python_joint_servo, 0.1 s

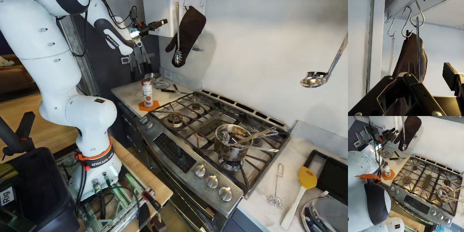R joints 33 -6 5 -123 -116 103 -59, 618 205 595, 86 -45 26, -48 -88 7, 45. Camera -70 -517 630, 59 56 -59, 68 -73 -1
arm.servo_j([0.574, -0.102, 0.089, -2.150, -2.020, 1.798, -1.032])
arm.gripper.move(0.045)

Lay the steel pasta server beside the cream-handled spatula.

arm.servo_j([0.560, -0.076, 0.103, -2.131, -2.015, 1.797, -1.046])
arm.gripper.move(0.044)
